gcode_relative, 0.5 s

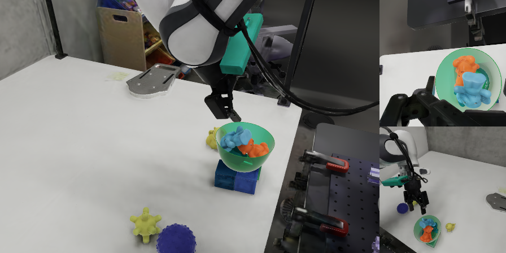R 374 -84 261, -47 -35 -81, 3 91 -41, 88. Camera 259 519 640, 31 -75 -59, -93 -38 0

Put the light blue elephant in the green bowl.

M2
